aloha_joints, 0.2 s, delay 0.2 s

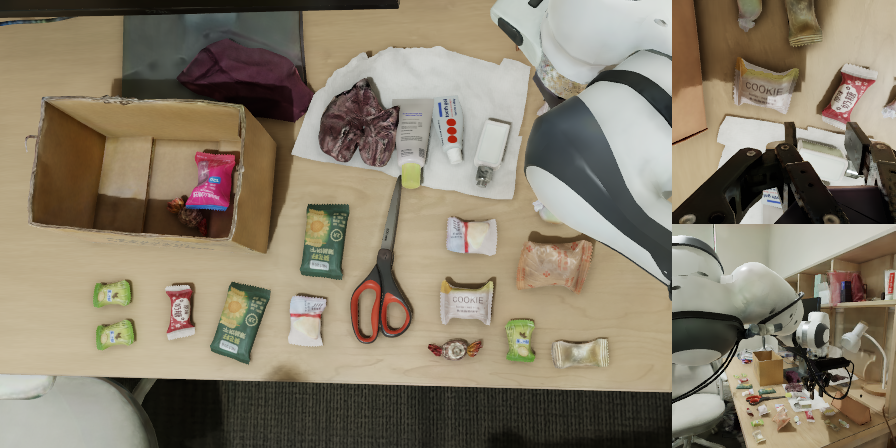R joints -49 66 67 -86 -64 110 -52, 704 -31 87, 2 0 -100, -99 15 -2, 41. Camera 469 132 868, 19 12 -97, -14 -98 -15
[-0.860, 1.154, 1.170, -1.508, -1.110, 1.929, -0.913, 0.47]

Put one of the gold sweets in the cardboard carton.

[-0.907, 1.203, 1.167, -1.448, -1.124, 1.899, -1.202, 0.47]
